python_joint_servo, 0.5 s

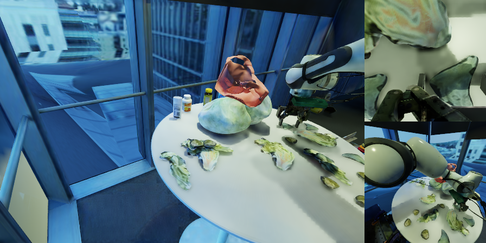R joints -16 67 -17 -61 19 122 8, 684 -343 10, -1 0 -100, 66 75 0, 76. Camera 312 557 444, 73 -48 -48, -53 -85 5
arm.servo_j([-0.282, 1.163, -0.298, -1.064, 0.333, 2.129, 0.136])
arm.gripper.move(0.076)

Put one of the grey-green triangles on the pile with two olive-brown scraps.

arm.servo_j([-0.286, 1.188, -0.297, -1.034, 0.329, 2.131, 0.131])
arm.gripper.move(0.075)
